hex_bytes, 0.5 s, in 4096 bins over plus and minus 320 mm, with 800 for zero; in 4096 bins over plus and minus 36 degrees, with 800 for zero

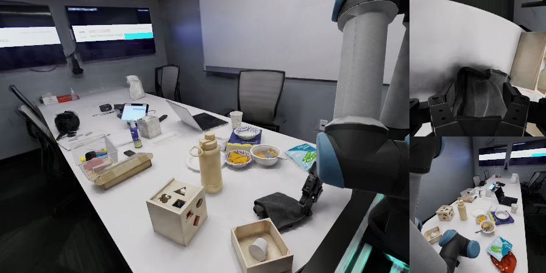R 303 549 550, -59 64 -49, -49 -77 -41, 58. Camera 589, -4 42 91, 100 9 0

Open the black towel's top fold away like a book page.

7F68127F17F77DA87A530
